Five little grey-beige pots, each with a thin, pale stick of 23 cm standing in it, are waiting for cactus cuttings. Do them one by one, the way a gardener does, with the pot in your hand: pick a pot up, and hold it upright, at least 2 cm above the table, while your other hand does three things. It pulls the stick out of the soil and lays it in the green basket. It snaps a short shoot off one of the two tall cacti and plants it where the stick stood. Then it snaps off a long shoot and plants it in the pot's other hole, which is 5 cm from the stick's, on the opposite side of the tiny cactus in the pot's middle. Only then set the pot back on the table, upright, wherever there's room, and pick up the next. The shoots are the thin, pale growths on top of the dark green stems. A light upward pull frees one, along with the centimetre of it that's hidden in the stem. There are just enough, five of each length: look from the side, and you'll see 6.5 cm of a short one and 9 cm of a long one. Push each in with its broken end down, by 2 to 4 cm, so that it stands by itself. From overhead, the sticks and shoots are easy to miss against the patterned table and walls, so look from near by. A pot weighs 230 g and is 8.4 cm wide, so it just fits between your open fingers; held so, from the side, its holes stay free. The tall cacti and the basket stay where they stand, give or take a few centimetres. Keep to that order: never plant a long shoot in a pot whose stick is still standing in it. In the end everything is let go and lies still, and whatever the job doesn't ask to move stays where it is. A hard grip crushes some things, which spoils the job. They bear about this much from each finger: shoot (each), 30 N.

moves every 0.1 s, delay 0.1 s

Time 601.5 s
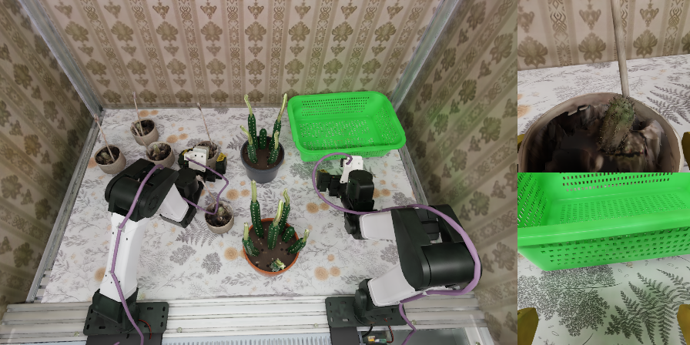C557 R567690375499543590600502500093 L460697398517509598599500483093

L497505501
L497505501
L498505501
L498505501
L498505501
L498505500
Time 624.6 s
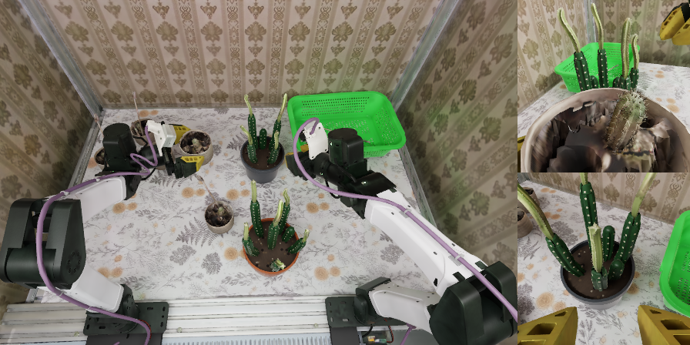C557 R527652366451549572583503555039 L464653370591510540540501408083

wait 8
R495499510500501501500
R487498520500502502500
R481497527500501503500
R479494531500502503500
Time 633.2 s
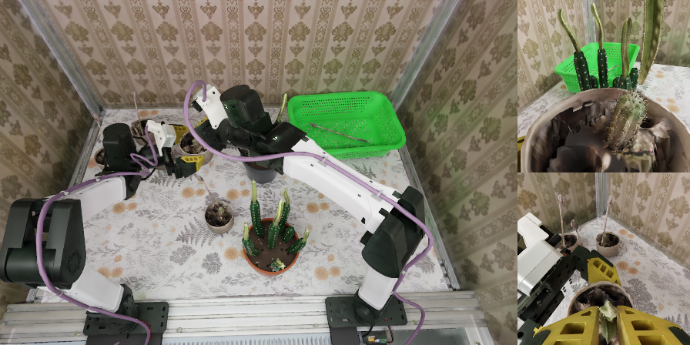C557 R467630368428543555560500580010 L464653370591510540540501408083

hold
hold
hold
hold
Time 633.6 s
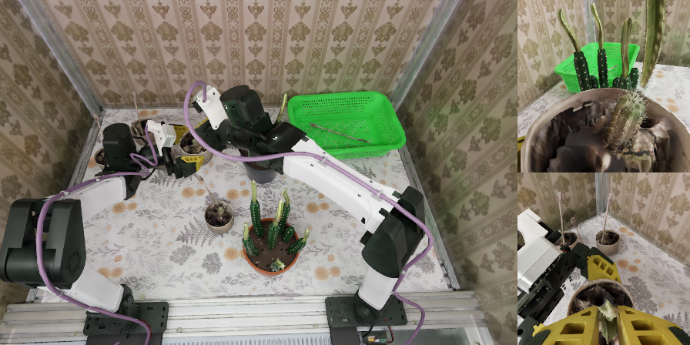C557 R467631367429544554560500580010 L464653370591510540540501408083

hold
R499505500500500499500
R499510501499500499500
R499514501498500498500
R499517501498500497500
R499517502498500497500
R499518502497500497500
R499519502497500497500
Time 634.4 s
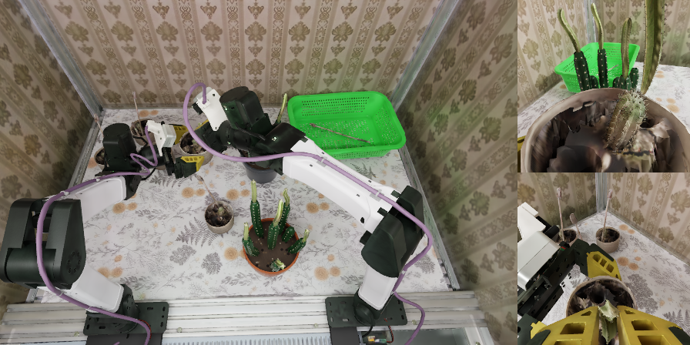C557 R467632367429545554560500580010 L464653370591510540540501408083

R499520501497500497500
R500520501497500497500
R500517501498500497500
R499514501
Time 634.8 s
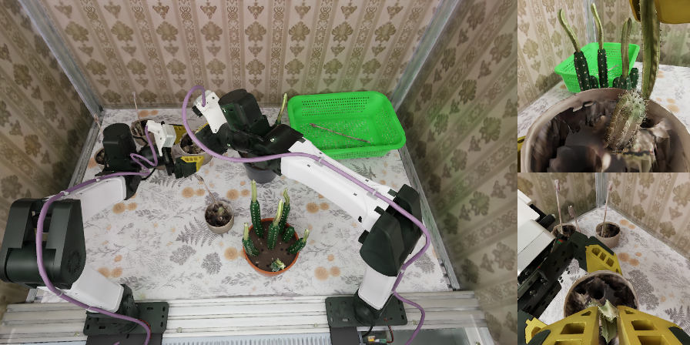C557 R467635368430548553560500580010 L464653370591510540540501408083

R499511501
R499511501
R499511501
R499510501
R499509501
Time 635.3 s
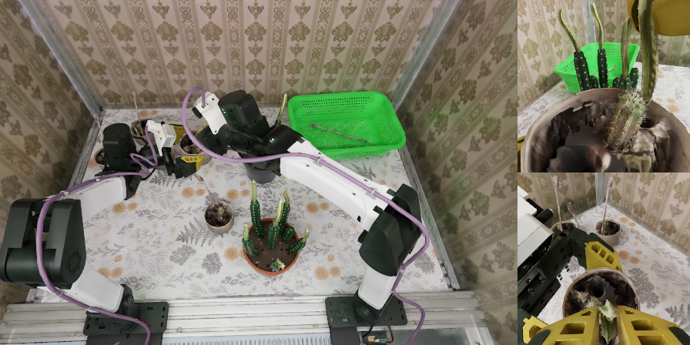C557 R467637368430549553560500580010 L464653370591510540540501408083

R500505501
hold
R500498501
R500497501
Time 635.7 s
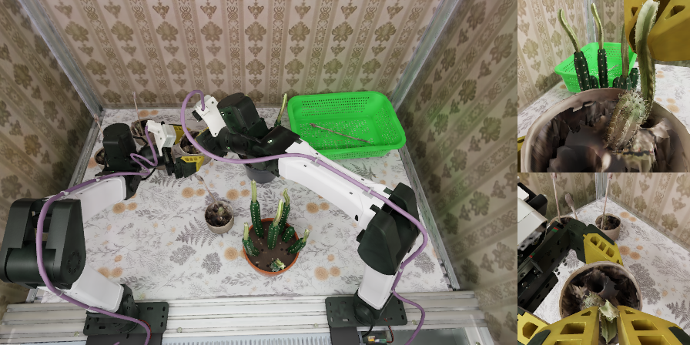C557 R467639368431550552560500580010 L464653370591510540540501408083

R500497501
R500497501
R500497501
R500497501
R500497501
R499497500
R499498500
R497499500
R493501499500499501500
R494507500499499500500
R495511501498499499500
R497512502
R498509501498500499500
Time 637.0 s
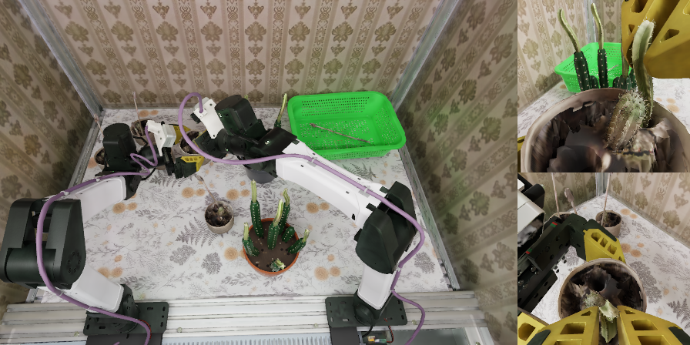C557 R467641368432551552560500580010 L464653370591510540540501408083

R498509501
R498510501498500499500
R498512501
R498513502498500499500
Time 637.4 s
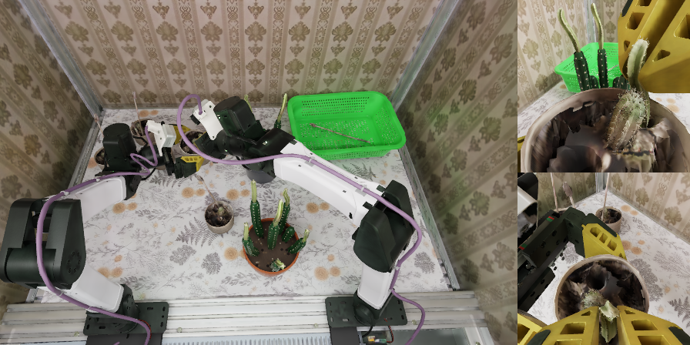C557 R466643368432553551560500580010 L464653370591510540540501408083

R498511501
R498508501
R499506501
R499507501
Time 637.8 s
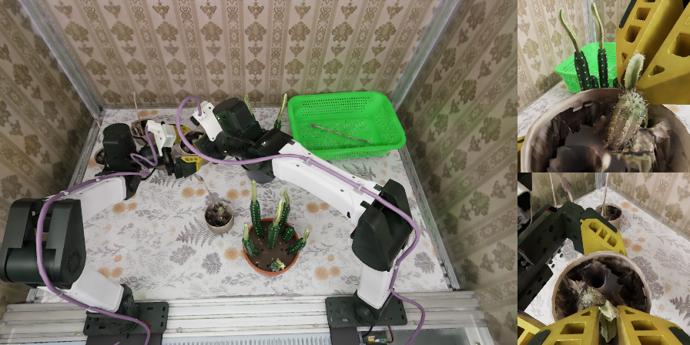C557 R466645368433554551560500580010 L464653370591510540540501408083

R499507501
R499507501
R499506500
R499506500
R499506500
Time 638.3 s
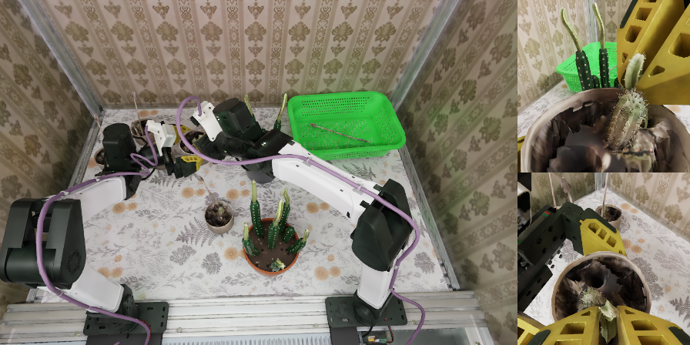C557 R466645368433553551560500580010 L463653370591510541541501409083

R499506499
R500506499 L501499498
R500506499 L501499498
R500505499 L501499498
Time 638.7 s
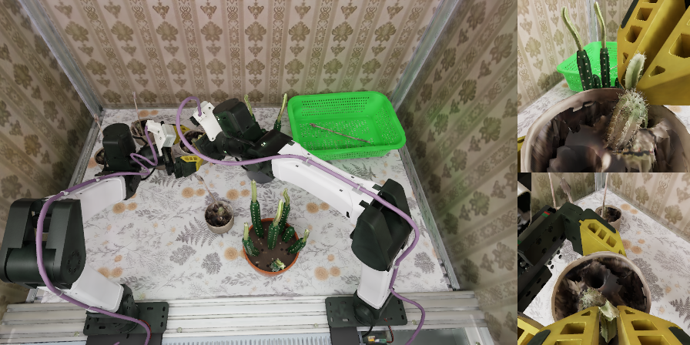C557 R466645369432553551560500580010 L463654371591510541541501409083

R500505499 L501499498
R501504499 L501498498
R501504499 L501498498
R501504499 L501498498
R501504499 L501498498
R501504499 L501498498
R501504499 L501498498
R501504499 L501498498
R501503499 L501498498
R501503499 L501498498
R501503500 L501498498
R500503500 L501498498
R500502500 L501498499
L501498499
L501498499
L501498499
R500502500499500499511 L501498499
R500502500499500499511 L501498499
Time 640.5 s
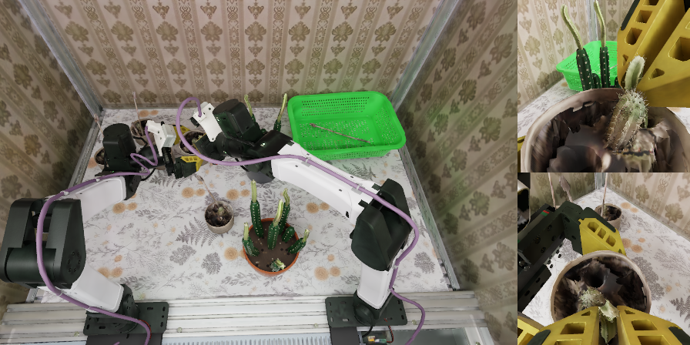C557 R466646369433553551561500580011 L463654370591511541541500409083

R500500499499500499507
R498498496 L501498501
R497493496 L501498502
R497493496 L501498502
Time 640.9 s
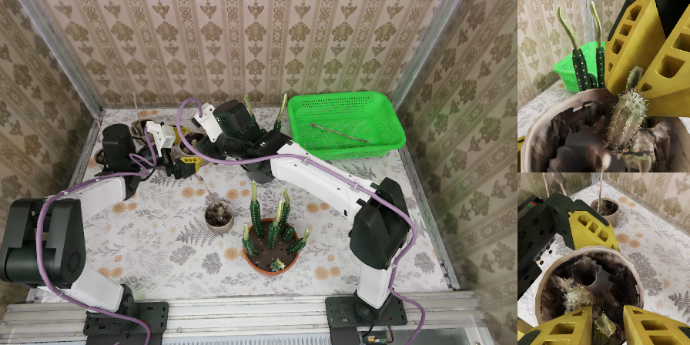C557 R466648370434555551562500579019 L463654370591510539539500408083

R503483492 L500498502
R509473488 L500498502
R517460482 L500498503
R525447477502499502500 L499498504
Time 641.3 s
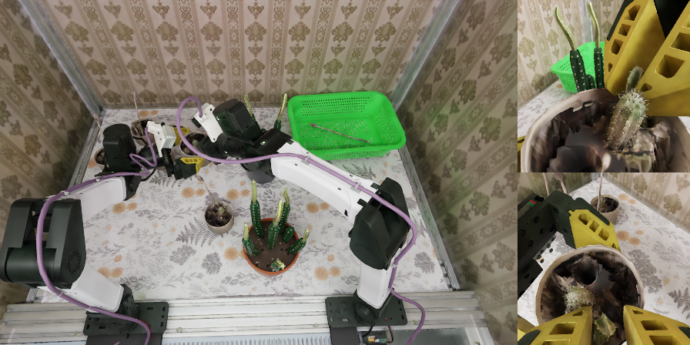C557 R467648369435557551562500579019 L464654369592510538539500408083

R536442480502502505500 L497499505501496501490
R544438487503506508500 L493500507500495501490
R543438495505508511500 L493502507498495501490
R548448503505511512506 L494502505498496501490
